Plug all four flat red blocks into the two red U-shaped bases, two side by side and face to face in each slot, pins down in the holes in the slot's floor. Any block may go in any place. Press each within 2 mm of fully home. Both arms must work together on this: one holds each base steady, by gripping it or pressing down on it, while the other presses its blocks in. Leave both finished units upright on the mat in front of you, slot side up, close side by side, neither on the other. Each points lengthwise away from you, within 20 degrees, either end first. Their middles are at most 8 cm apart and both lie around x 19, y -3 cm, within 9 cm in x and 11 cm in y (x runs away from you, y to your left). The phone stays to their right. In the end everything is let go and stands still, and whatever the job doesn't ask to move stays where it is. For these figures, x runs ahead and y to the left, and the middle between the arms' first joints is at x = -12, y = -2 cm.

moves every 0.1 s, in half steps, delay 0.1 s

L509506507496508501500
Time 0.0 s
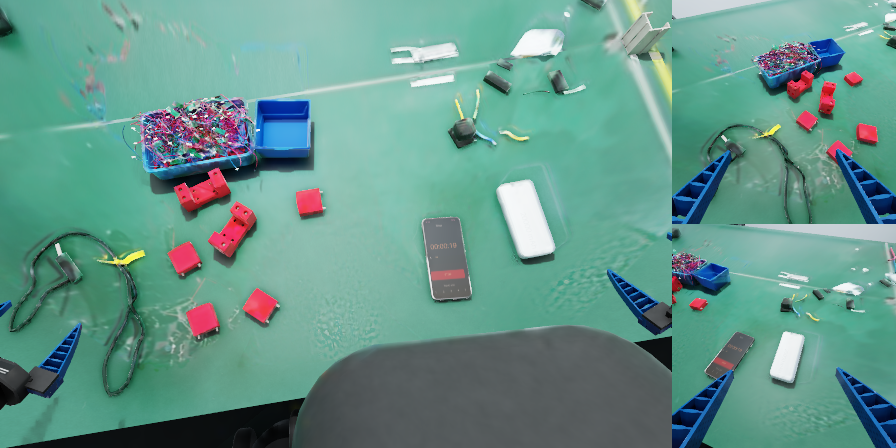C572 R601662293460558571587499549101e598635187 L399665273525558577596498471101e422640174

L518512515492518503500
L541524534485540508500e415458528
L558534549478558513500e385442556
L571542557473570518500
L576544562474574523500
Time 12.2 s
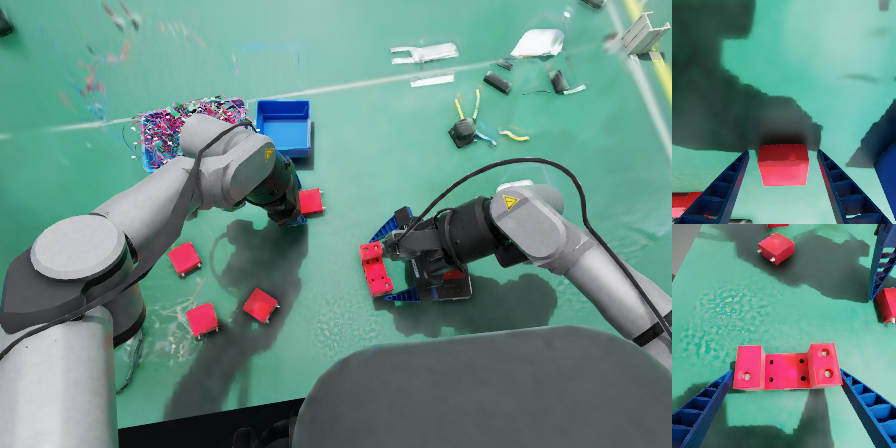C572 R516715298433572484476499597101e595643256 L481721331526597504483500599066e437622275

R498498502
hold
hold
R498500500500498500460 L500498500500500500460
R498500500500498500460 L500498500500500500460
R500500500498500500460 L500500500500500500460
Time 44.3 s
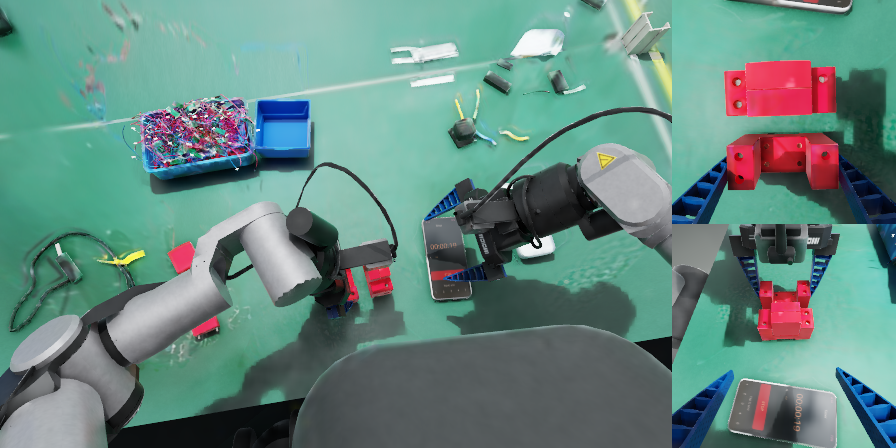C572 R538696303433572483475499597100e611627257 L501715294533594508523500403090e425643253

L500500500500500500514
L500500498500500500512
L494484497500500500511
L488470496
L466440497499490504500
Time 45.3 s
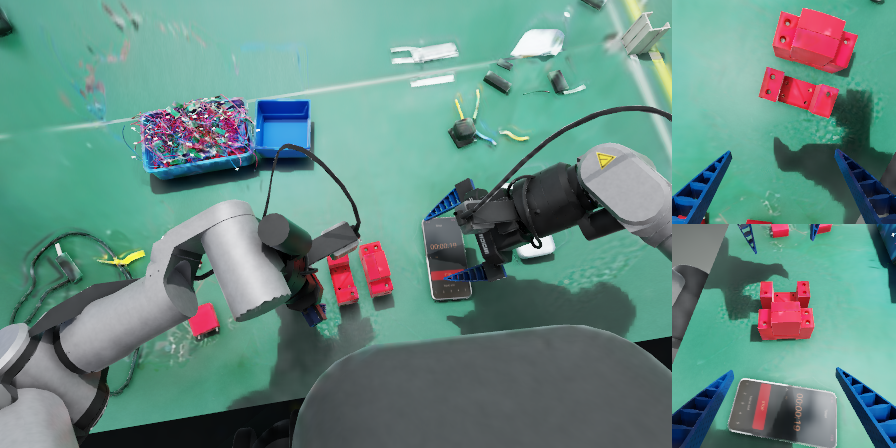C572 R538696303433572484475499597100e611625258 L483700290518598512559499419100e416639250

R486502496 L402506480479422517500e471480494
R475504492 L402508480477422517500e464470497
R440504485 L397510483474424514500
R414506479 L404512482473422508500
R395510473500500502500 L400516479471420504500
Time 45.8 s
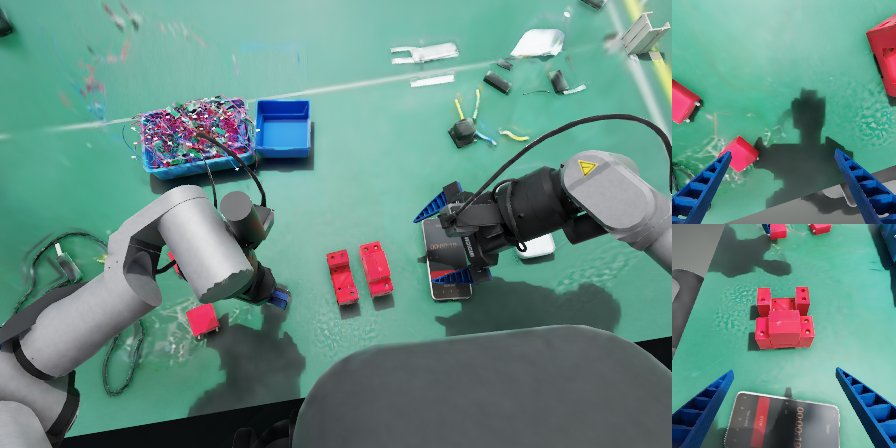C572 R531697302433573484476499597100e609627258 L458702285500600496597499477100e409635247

R393514472 L402518478471420502500e453464477
R411522475 L414526481476428499500e455460479
R430528480 L421532486480440499500
R461528488 L459536490488468498500
R479522493e480520497 L484536496496490499500
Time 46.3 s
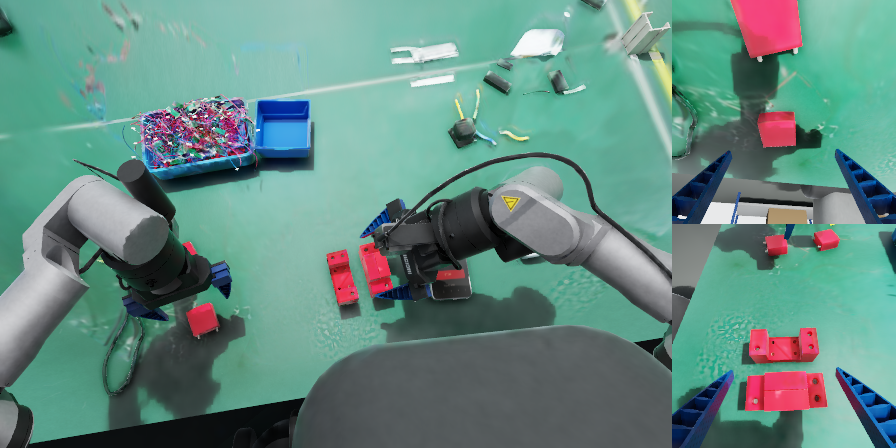C572 R510703297433572484476499597100e601634261 L437709280509597477593500537100e401631241

R492512499e491512495 L502520498e499496504
R497504495 L500508498e495492505
L495498503
hold
hold
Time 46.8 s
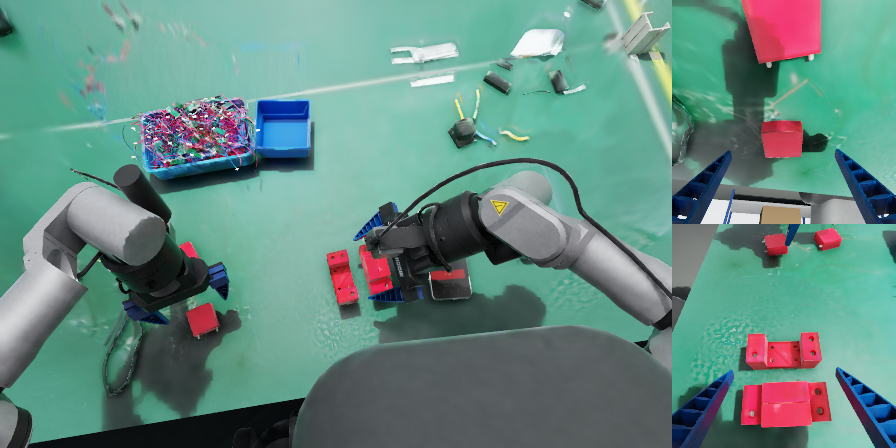C572 R508705296433572484476499597100e599636261 L436712280510596476592500539100e401631241

hold
hold
hold
hold
hold
R494506499 L500510498500500500464
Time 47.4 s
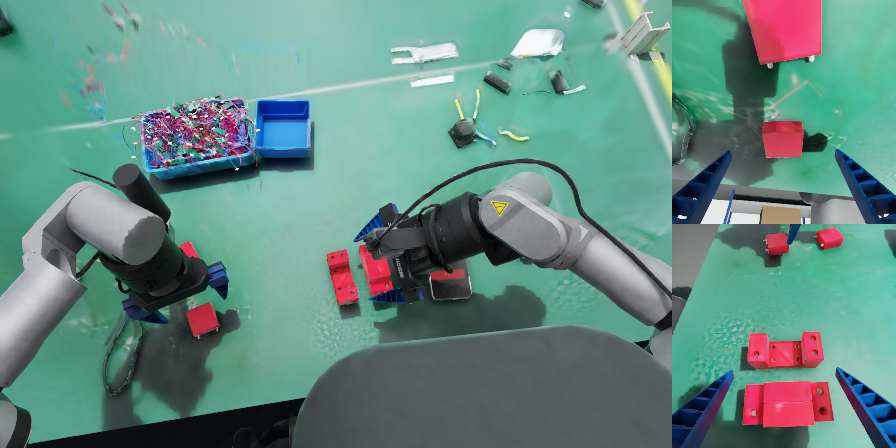C572 R508705296433572484476499597100e599637261 L436712280510597476592500539100e401631241

R490512501 L500520498500500500464
R478522497 L502534498500500500476
R470530496 L503544496500500500494
R467532491 L503536494
R469530491 L503524494
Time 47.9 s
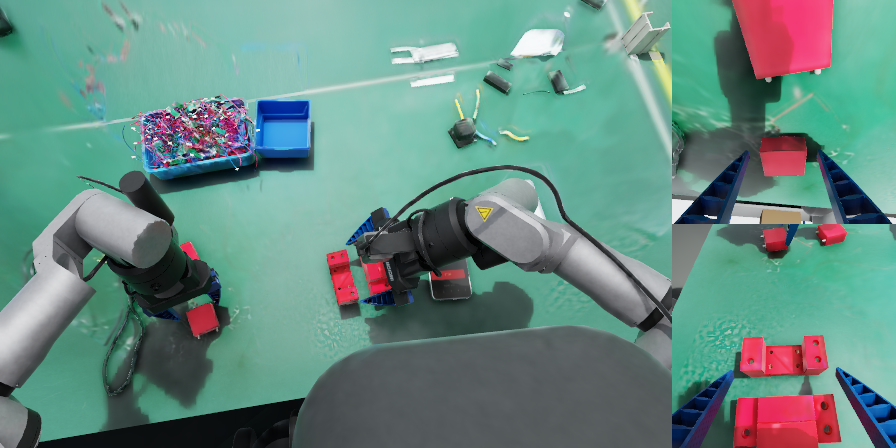C572 R504710295433572484476499597100e595639261 L436718280510597476592500539066e403633241

R477520495 L502512498
R484512496 L502506498
R492506499 L502504498
R496502499 L504502499
hold
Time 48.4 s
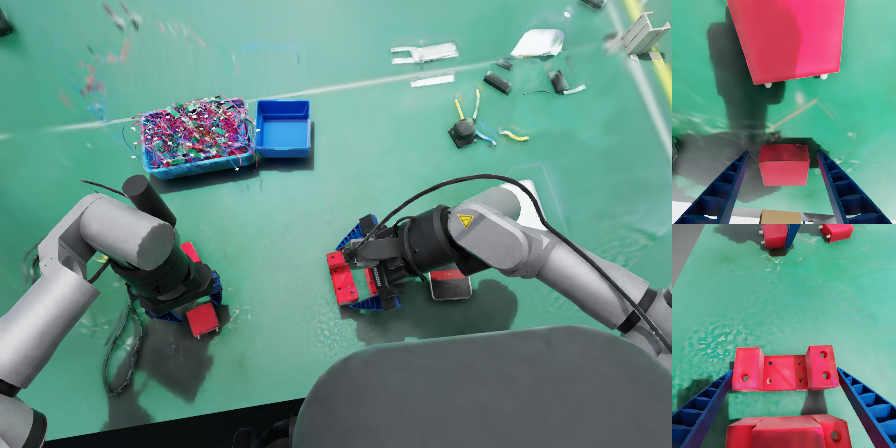C572 R500714294433572484476499597100e592641261 L436721280510597476592500539066e403634241

hold
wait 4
R500500500500500500460 L500500500500500500460
R500500500500500500460 L500500500500500500460
R500500500500500500460 L500500500500500500460
R500500500500500500460 L500500500500500500460
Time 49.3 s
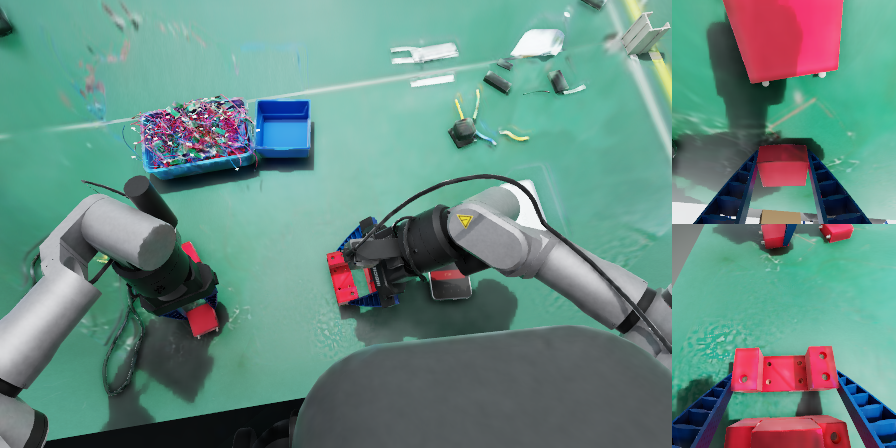C572 R500714294433572484476499597090e591641261 L436721279510597476592500539045e404634241

R500500500500500500460 L500500500500500500460
L500500500500500500460
L500488500
L500476500
L503446505506506501490
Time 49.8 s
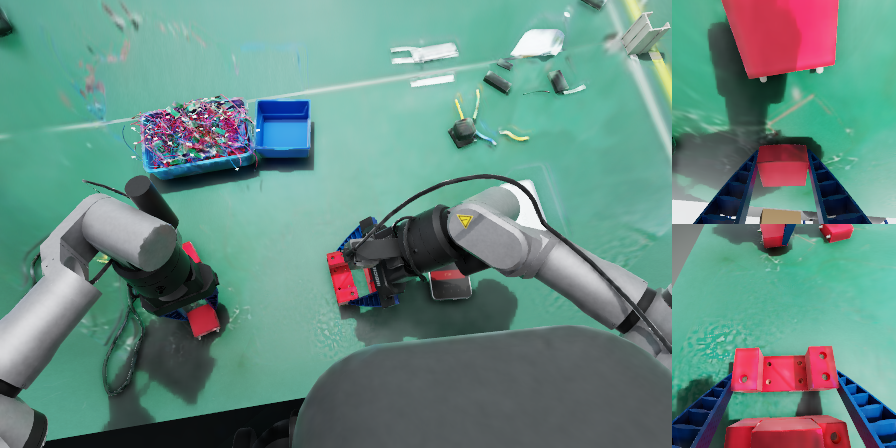C572 R500714294433572484476499597090e591641261 L437720279510597476592500539045e403633240

L509422509512510502490
L536430517538528504490
L559446525560546507490
L577466515565554499490
L577478515566554493490
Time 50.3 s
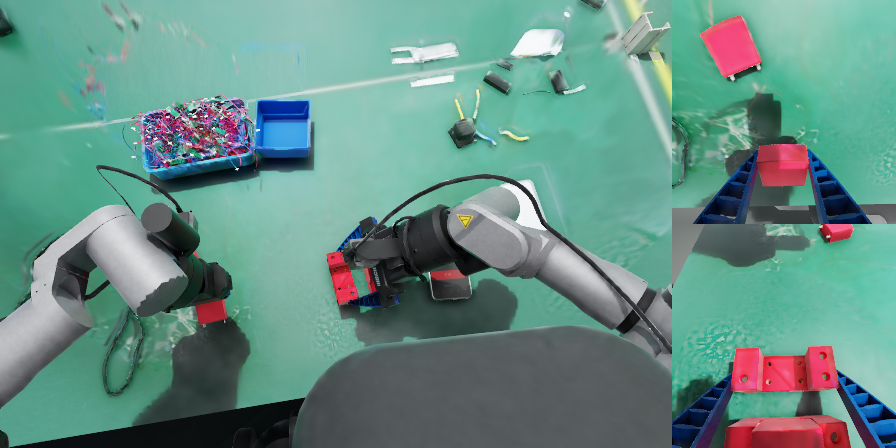C572 R500714294433572484476499597090e591641261 L446705284505600506599494515045e397628234

L575484513563552487490
L579484512559552480490
L573486511552552473490
L574488509547552470490
L567490514541552466490
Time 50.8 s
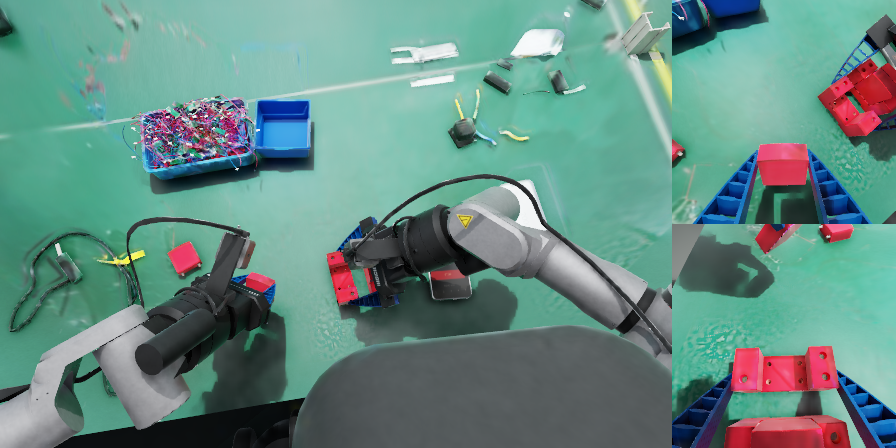C572 R500714294433572484476499597090e591641261 L468698290537578550590483460045e392625220

L569490514534554462490
L562490519525550465490
L533492521515534478490
L537490524516540474490
L557488523515548466490
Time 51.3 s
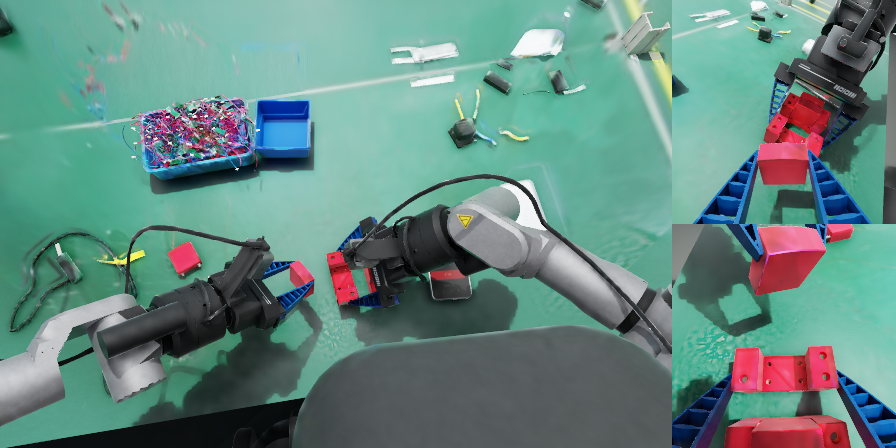C572 R500714294433572484476499597090e591641261 L485695293577548542559473424045e392617235

L570490522513556464490
L562504519508542475490
L554516516504526484490e563556538
L539518508503510492490e535546507
L525514510
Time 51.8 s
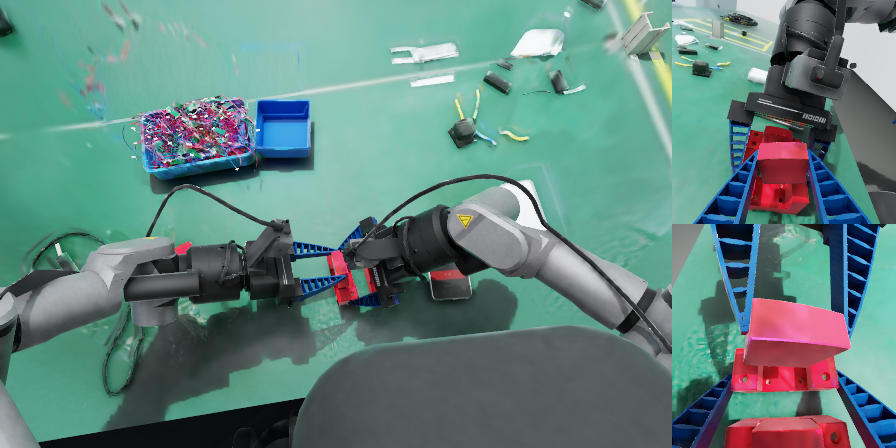C572 R500714294433572484476499597090e591641261 L500695296596525514522468408045e407622258

L509508505
L503500507
L497500506
L497498506
L499498506
L499498504
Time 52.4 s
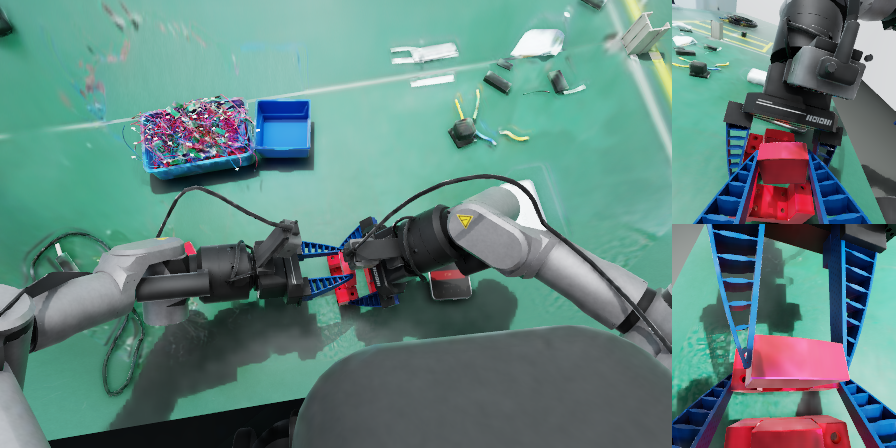C572 R500714294433572484476499597090e591641261 L503696296596524515522469408045e410625258

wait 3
L500508500500502502490
L500516500
L503514496
L501514494
L501518494
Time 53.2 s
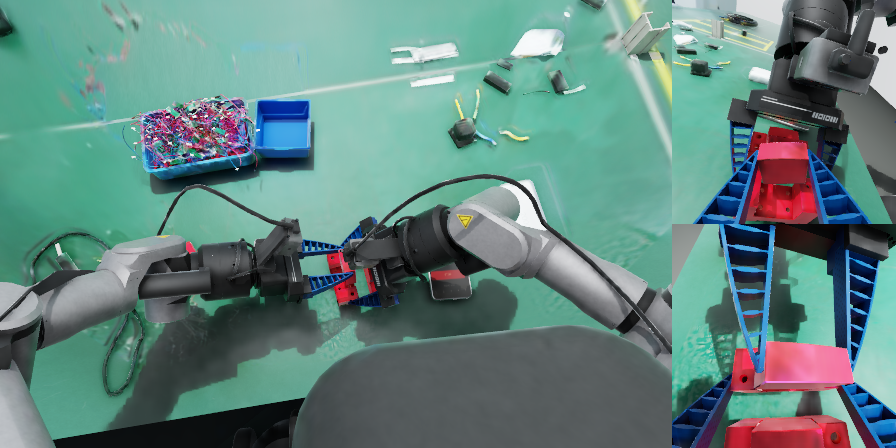C572 R500714294433572484476499597090e591641261 L503698297596525515522469407045e411626258

L501516494506500503490
L501510494512500504490
L501506494520500505490
L499506494525500506490
L499506494525500506490e483516467
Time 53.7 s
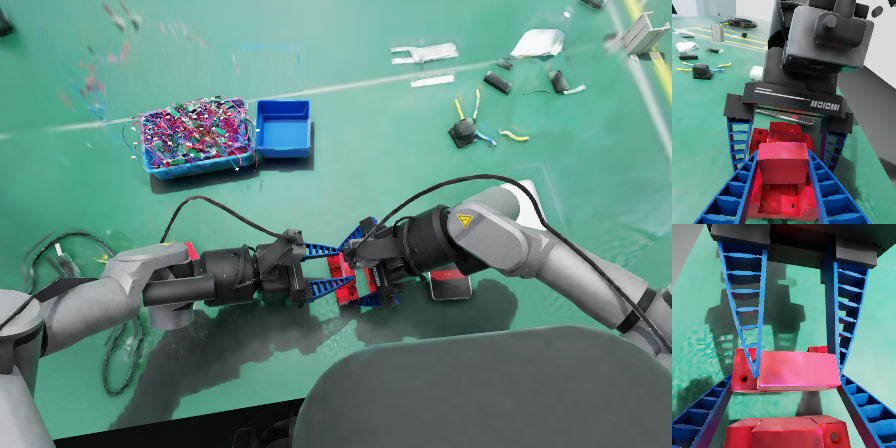C572 R500714294433572484476499597090e591641261 L503701296595526517523481404045e411628256

L499506494525500508490e483516465
L499508494520498505490
L499510496512498502490
L499514496506498503490
L500516498
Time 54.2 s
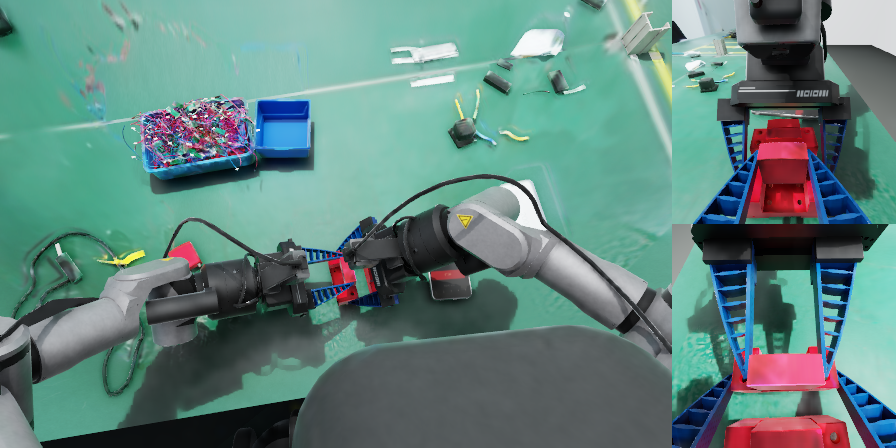C572 R500714295433572484476499597090e591641261 L503702295594526522523499403045e408632250

L500514498
L502512498
L500514498
L500514498
L500516498
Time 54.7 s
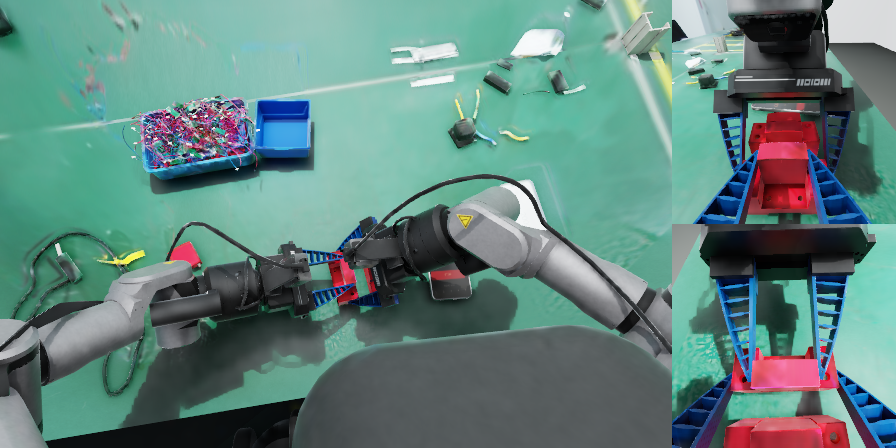C572 R500714295433572484476499597090e591641261 L503705295594526523524499403045e410634250

L500514498
L500514498
L500516498
L500510498
L500508498
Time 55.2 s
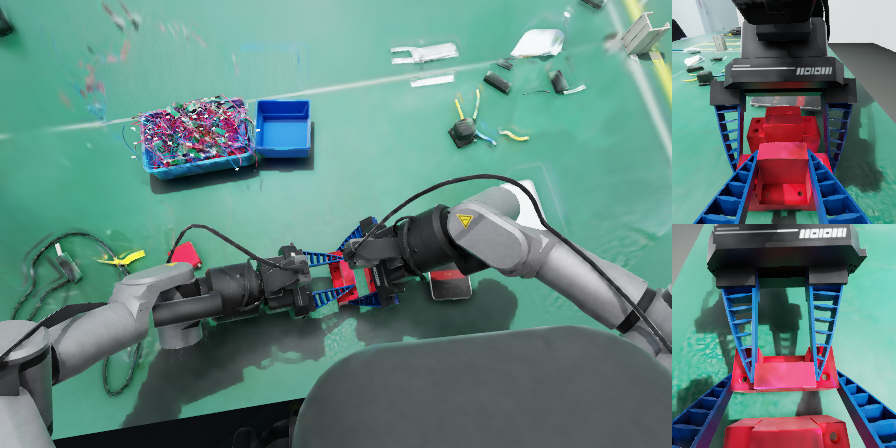C572 R500714295433572484476499597090e591641261 L503707295594526523523500403045e411635250

L500508498
L500508498
L500508498
L500508498
L500508498
L500508498
L500504498500500500520
L500500500500500500520
L486492496500500500518
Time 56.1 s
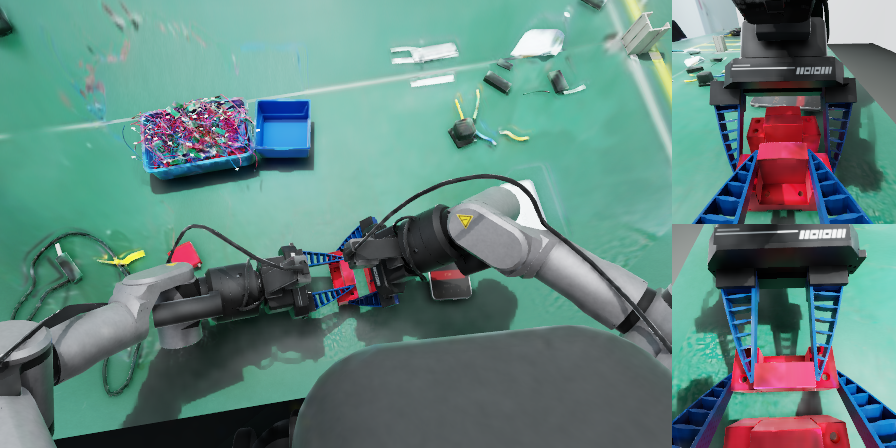C572 R500714295433572484476499597090e591641261 L503708295594526523523500403053e410635249

L475484492
L440476493497490510500
L416470492493480517500
L401478502487460532500
L406488508480446542500
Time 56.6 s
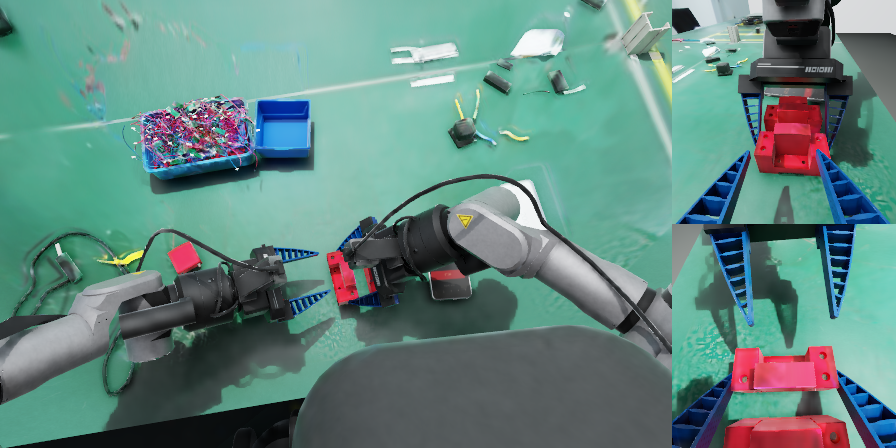C572 R500714295433572484476499597090e591641261 L489703295587536532535500406064e400627243

L414490508472440540500
L416494510470438540500
L417494512464436537500
L417494518459434534500e505508509
L420494521455434530500e512498558
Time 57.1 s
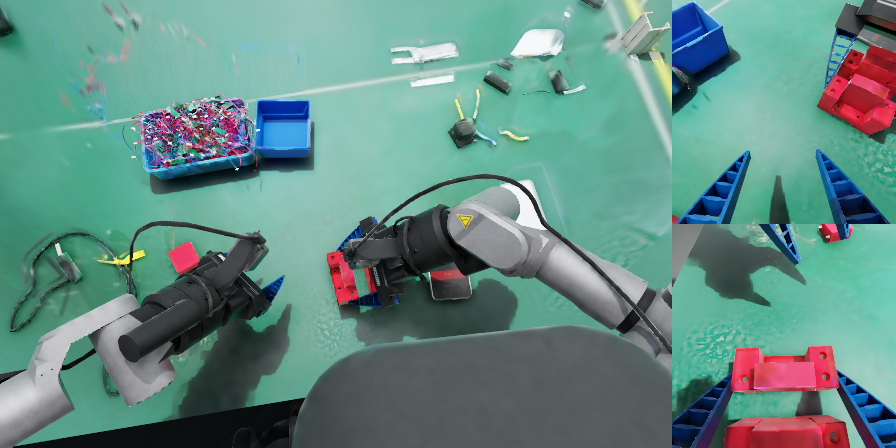C572 R500714295433572484476499597090e591641261 L466704298542575552579498439064e391623225

L428490526458440526500
L432494524455440518500
L429496528454440511500
L427498528451440505500
L427498528449438501500
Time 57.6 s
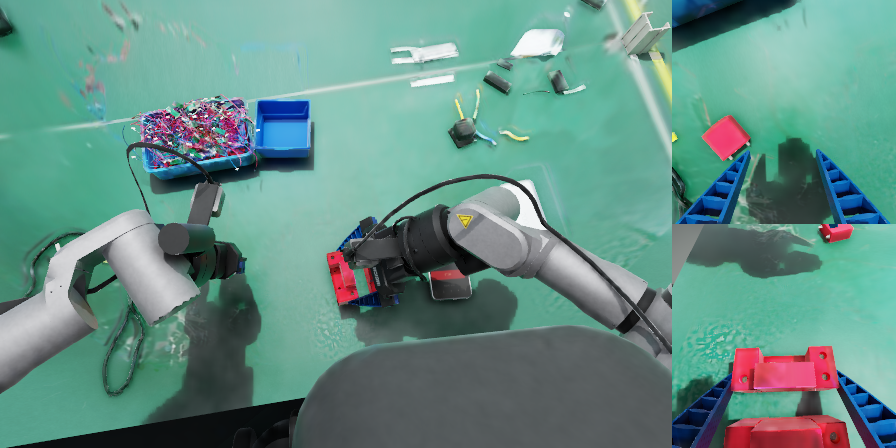C572 R500714295433572484476499597090e591641261 L445705302503597524600499493064e397624242

L427500528450436495500
L429504526449436489500
L436514521458444486500
L449522519464450485500
L473528508481472491500
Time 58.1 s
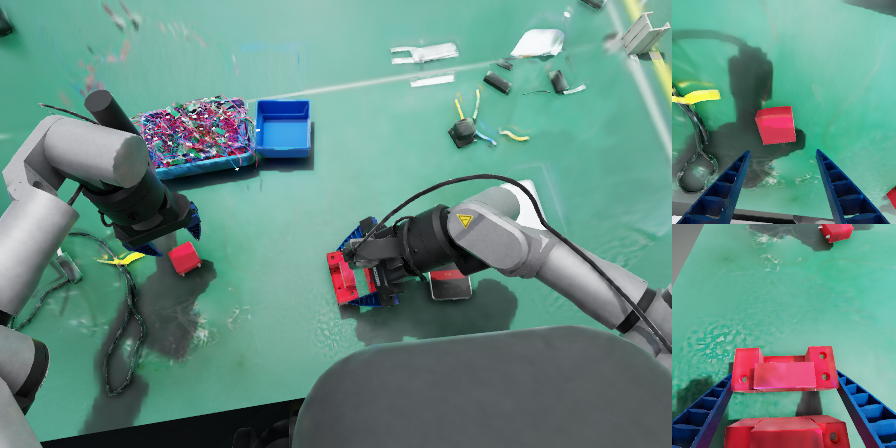C572 R500714295433572484476499597090e591641261 L427708307509598482590500544064e408623258

L495530505494490497500
L504518503
L502506500
hold
hold
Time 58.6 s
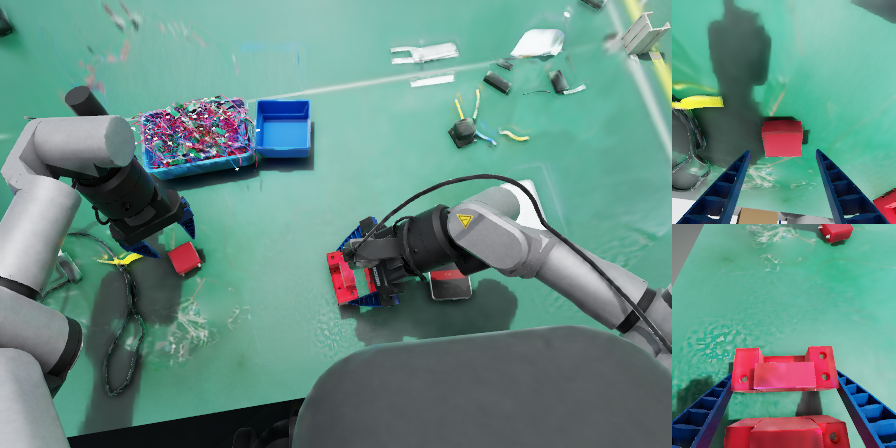C572 R500714295433572484476499597090e591641261 L425712308514597478586500552064e415624263

hold
L498510500
L500520500
L502534498
L502542498
L500534498
L500522500
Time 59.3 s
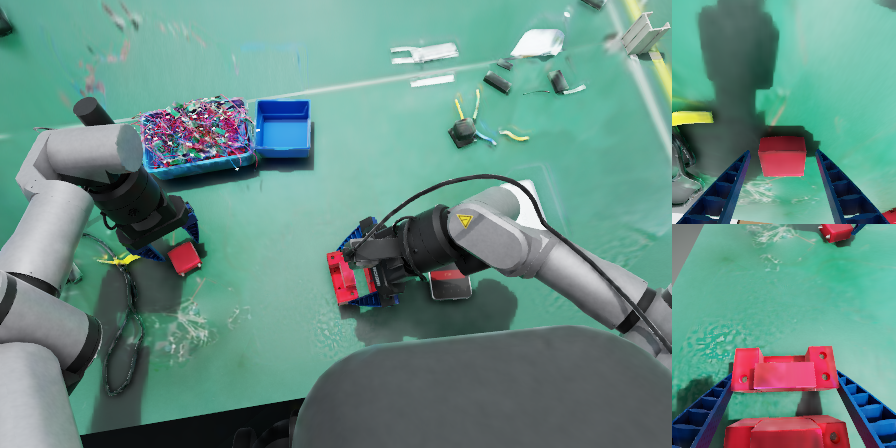C572 R500714295433572484476499597090e591641261 L425719308514597478586500551064e419626265

L500510502
hold
hold
hold
hold
L500500500500500500460
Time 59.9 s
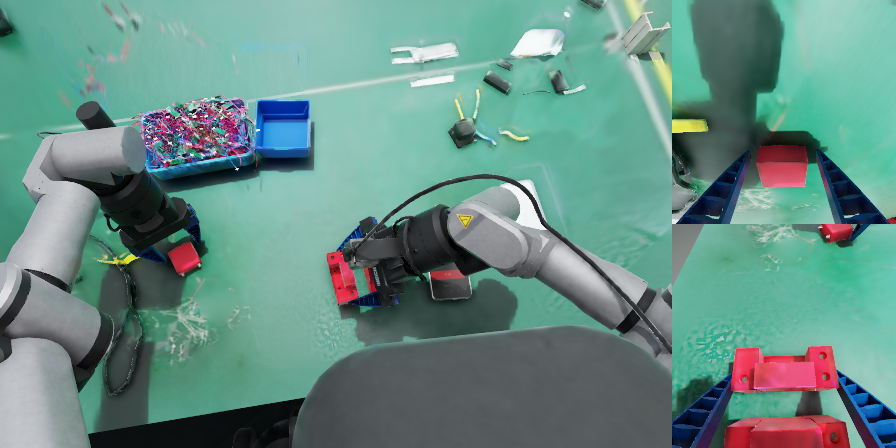C572 R500714295433572484476499597090e591641261 L425721308513597478586500552064e421627266

L500500500500500500460
L500500500500500500460
L500500500500500500460
L500500500500500500460
L500500500500500500460
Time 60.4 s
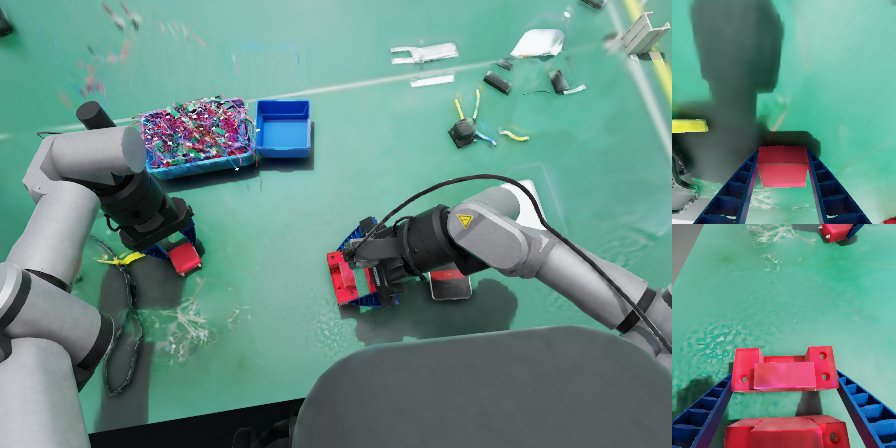C572 R500714295433572484476499597090e591641261 L425721308513597478586500552045e421626266

L500488500
L500476498
L502448498504504501490
L507428497510508503490
L529434494533528509490
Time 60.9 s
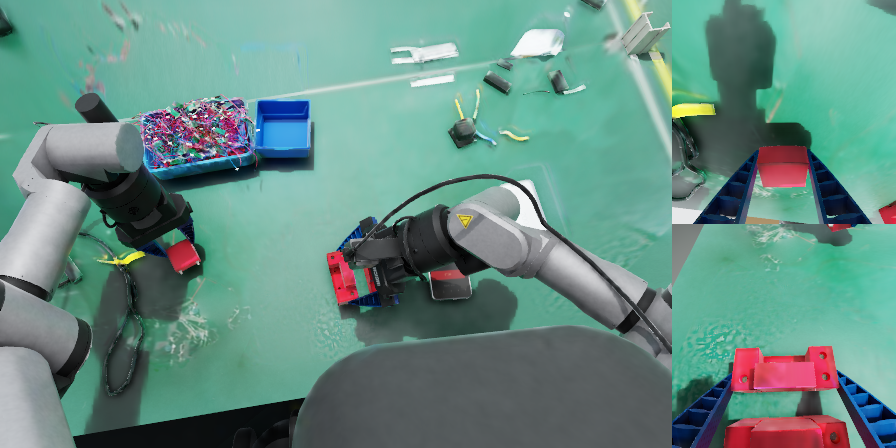C572 R500714295433572484476499597090e591641261 L426713308512597479587500550045e414625261

L550452489551546513490
L568466480563556511490e420498395
L576472477570560506490e433500391
L579478473569558498490e444500389
L575484471560552493490
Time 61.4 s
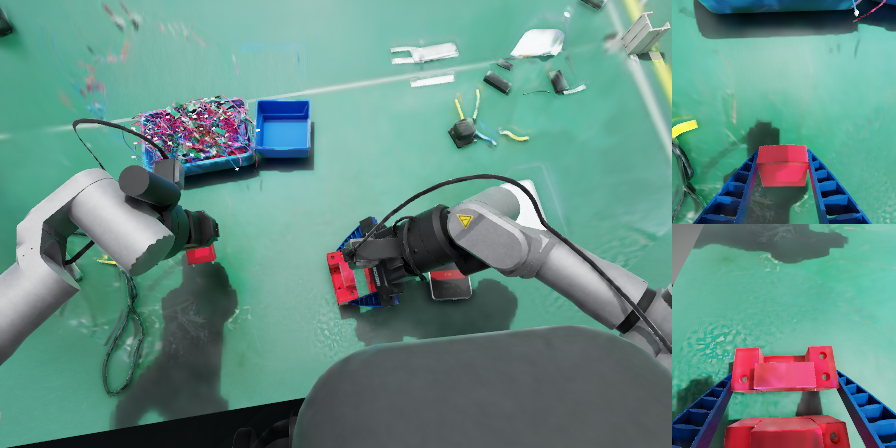C572 R500714295433572484476499597090e591641261 L440703308505596526599492510045e397623241

L569488474555550486490
L571490472551552481490
L567492469544550476490
L573492470539552471490
L570492476531554468490
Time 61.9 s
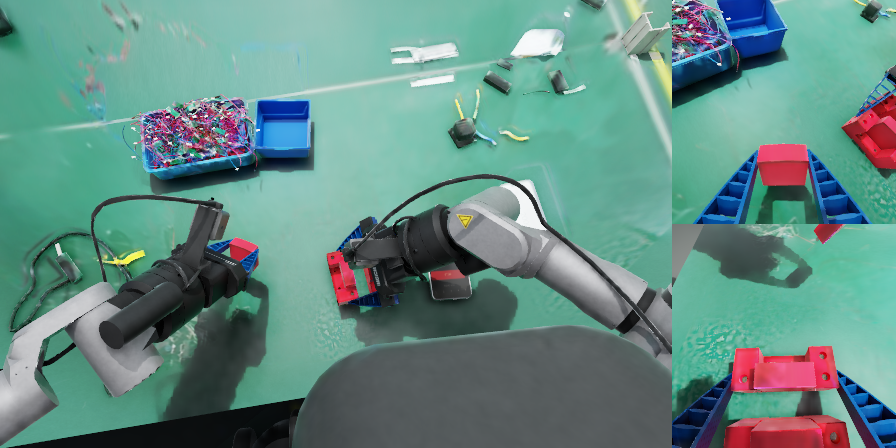C572 R500714295433572484476499597090e591641261 L461697304543569559588483456045e390621222

L572492476525554467490
L573486484521556467490
L580488481515560468490
L581490484511560469490
L579494483506554473490
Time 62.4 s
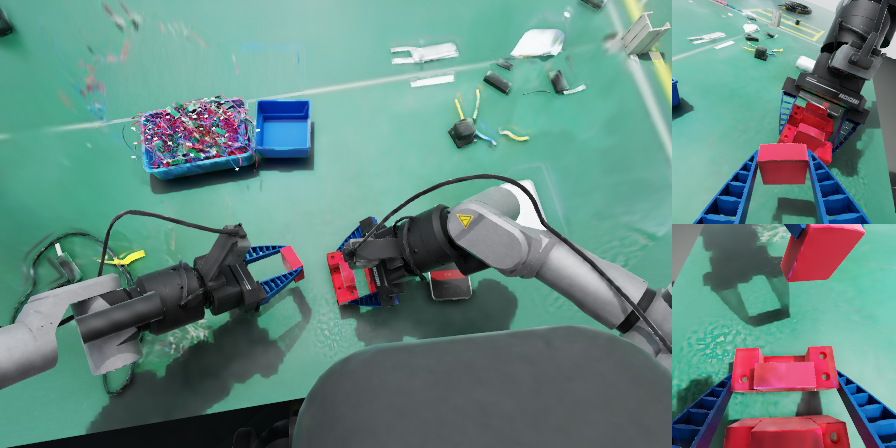C572 R500714295433572484476499597090e591641261 L482693298586537536547472416045e394615242

L568506492503536480490
L559516498500522488490
L539518498499510496490
L524514501e514524498
L508508501e503516492
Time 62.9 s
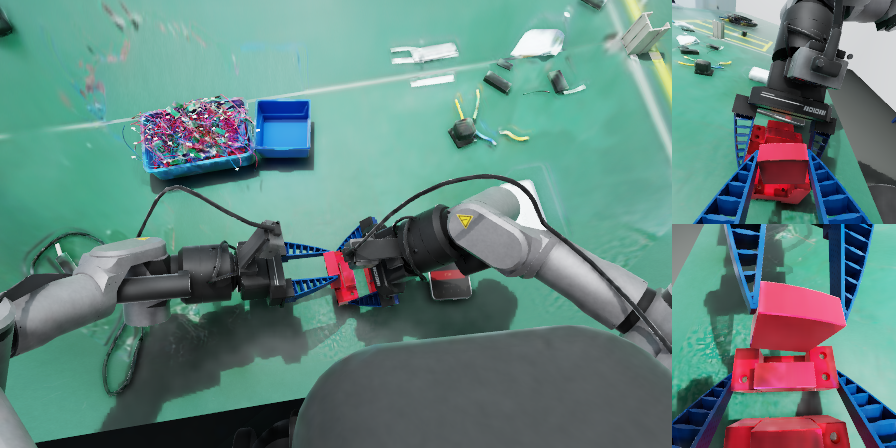C572 R500714295433572484476499597090e591641261 L497695296596525514522469408045e407623256

L504502503
hold
hold
L500506502
L500514500500500502490
L502518498
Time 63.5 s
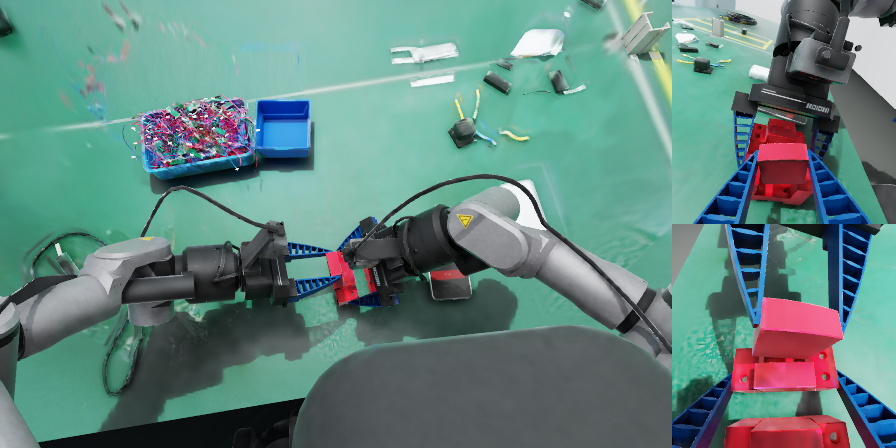C572 R500714295433572484476499597090e591641261 L497697296596525514522469407045e407625255

L502518498
L502514498504500501490
L500508498510500501490
L500506498520500505490
L503504496527500506490
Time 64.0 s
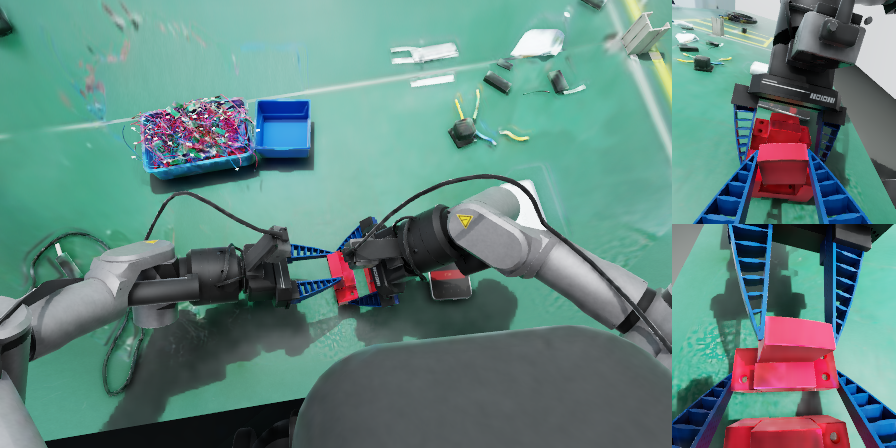C572 R500714295433572484476499597090e591641261 L498700296595526515522475406045e408628255

L501504494527498506490
L501504494525498506490
L501506496518498505490
L500510498512498502490
L500512498508500501490
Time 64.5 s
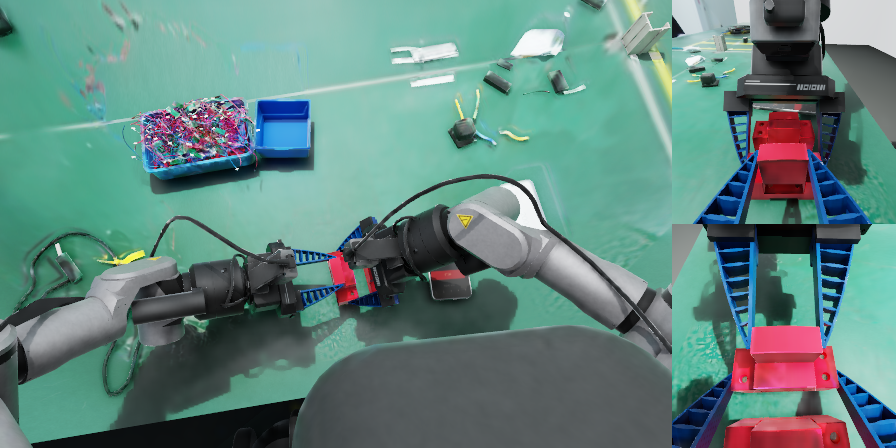C572 R500714295433572484476499597090e591641261 L499702294594527521523497403045e406630250

L502514498
L502512500
L500512500e503514490
L500514500e503514490
L500512500
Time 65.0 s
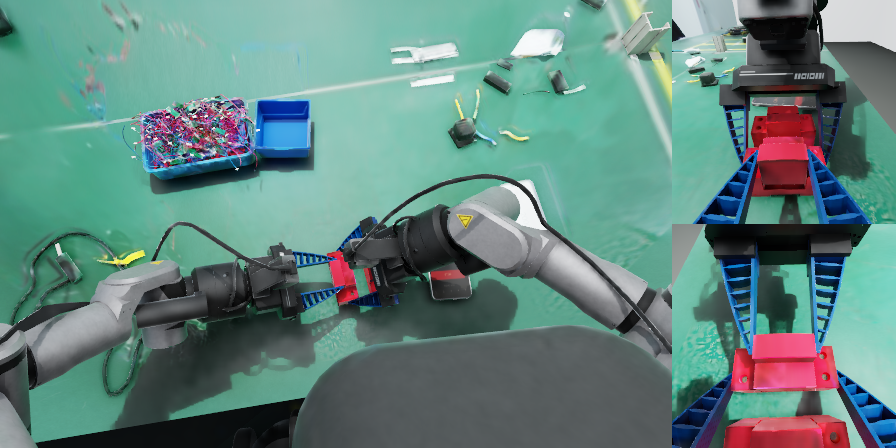C572 R500714295433572484476499597090e591641261 L499705294594527521522499403045e407632249

L500512500
L500516500
L500518500
L500516500
L500510500
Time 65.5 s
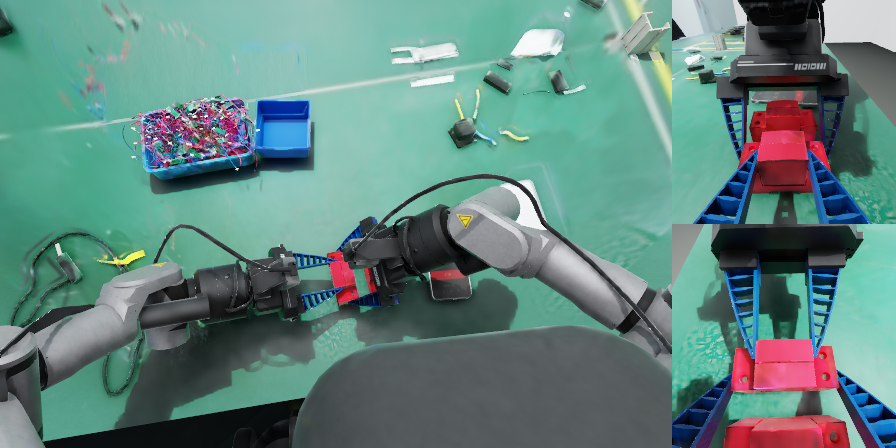C572 R500714295433572484476499597090e591641261 L499707294594526522522499403045e409635248

L500506500
L500506500
L500506500
L500506500
L500506500
L500506500
L500506500
R500500500500500500514 L500502500500500500526
R500500500500500500512 L500500500500500500526
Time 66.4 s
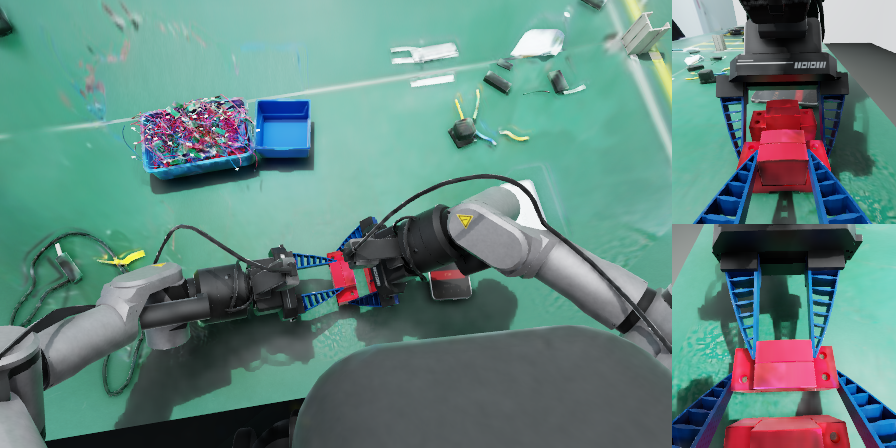C572 R500714295433572484476499597090e592641261 L499707294594526521522499403046e409635248

R506492503500500500511 L490494499500500500523
R511486506 L480488495500500500506
R531468511 L455476489
R544454515 L438464485
R558448517 L423456485
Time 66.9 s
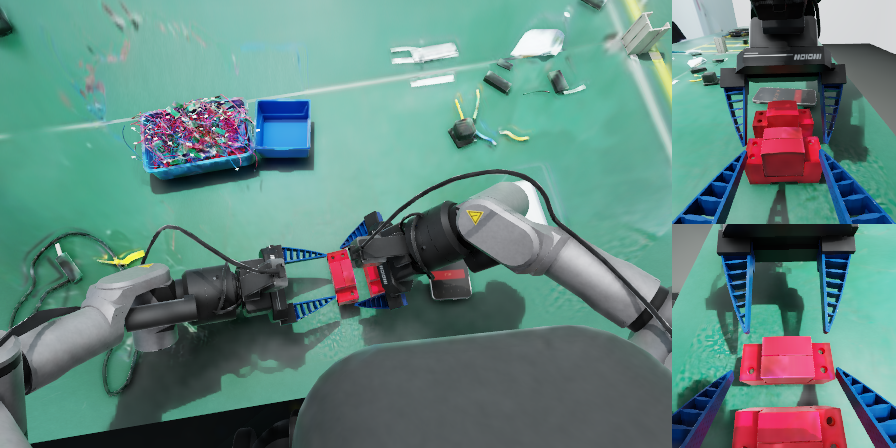C572 R504710295433572483475499597100e595639261 L493704293594526521522500402069e405631246

R565448514 L424448483
R571452510 L431450486
R572454508 L441452489e464458470
R566460506 L459466492e475472474
R560466505 L472478496
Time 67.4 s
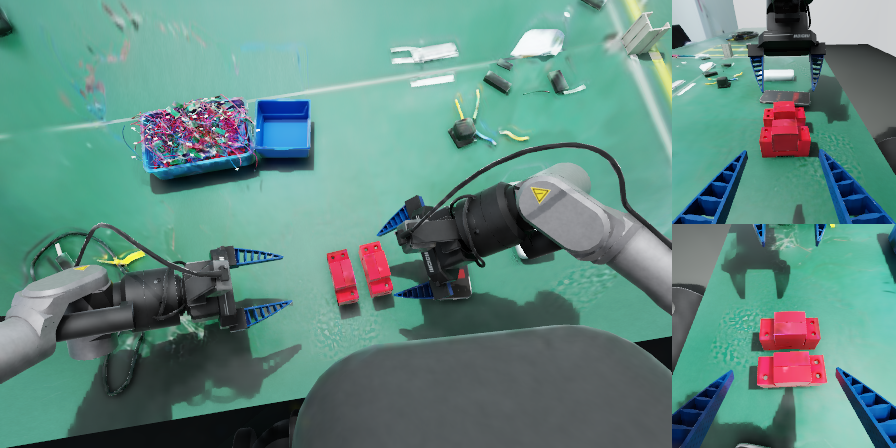C572 R519697297432572484475499597100e606631259 L477692289594526521522499402069e394620241

R544478504e521488483 L490490497
R530486504e512496486 L496496499
R512494502
R504498501
R502498502
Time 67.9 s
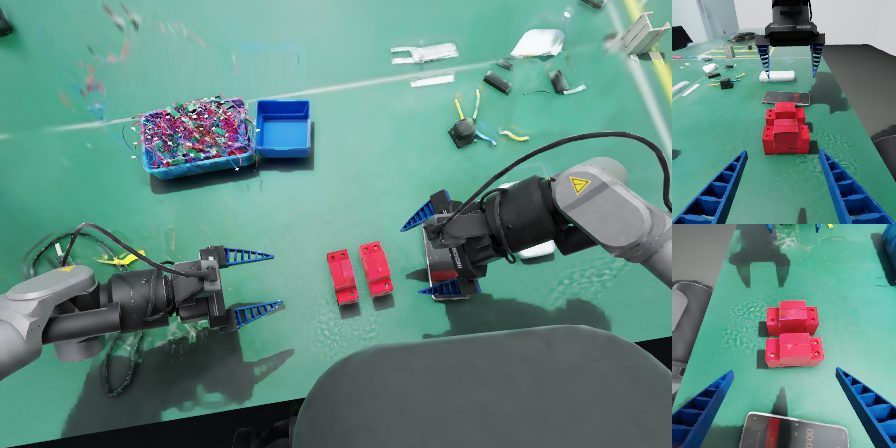C572 R527693297433572484476499597100e611627256 L474690289594526521522499403069e393617239

R501498504
R502498502
R502500502
hold
hold
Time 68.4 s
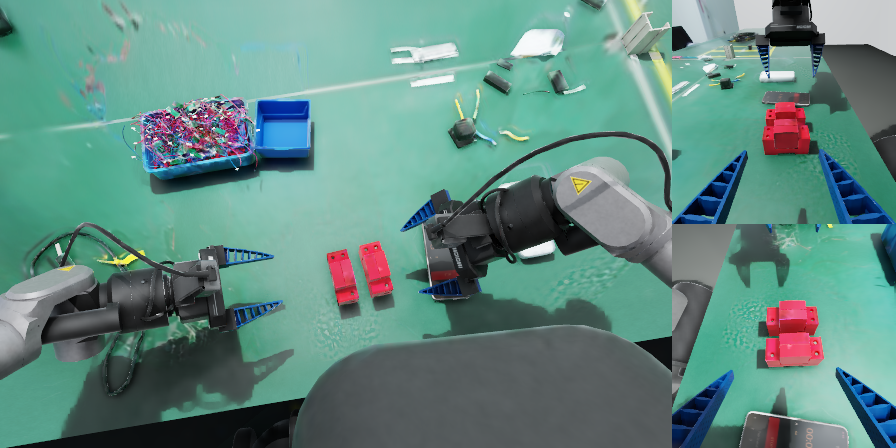C572 R527693297433572484476499597100e611627256 L474690289594526521522499403069e393617239

hold
hold
hold
hold
hold
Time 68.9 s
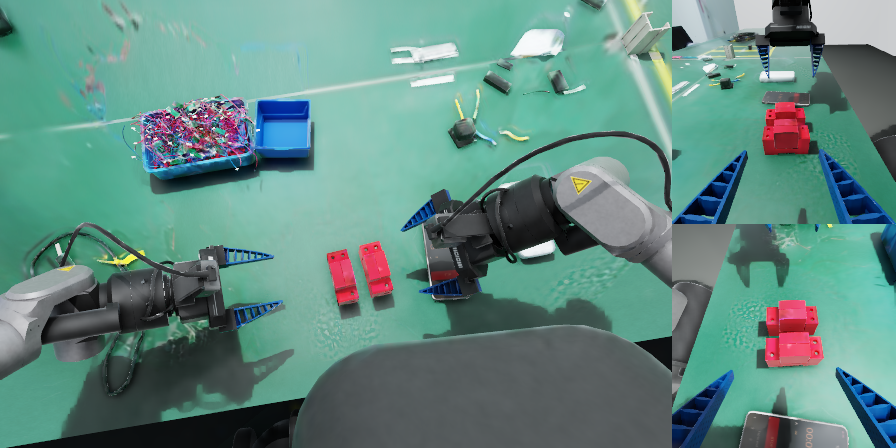C572 R527693297433572484476499597100e611627256 L474690289594526521522499403069e393617239

hold
hold
hold
hold
hold
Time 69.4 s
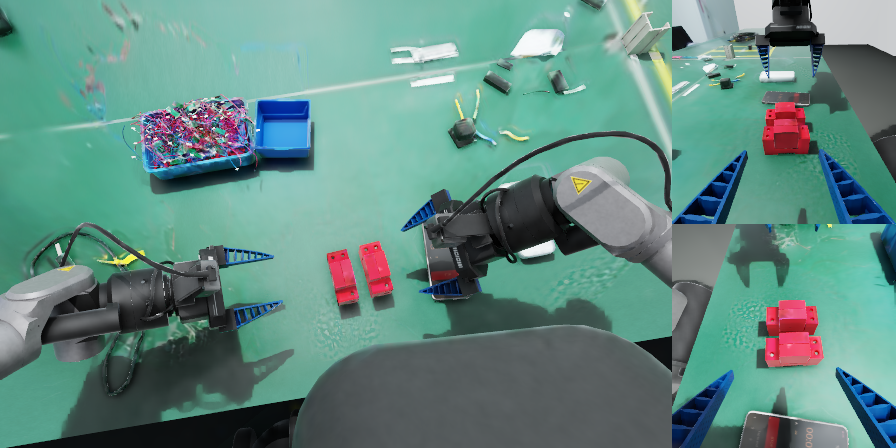C572 R527693297433572484476499597100e611627256 L474690289594526521522499403069e393617239

done
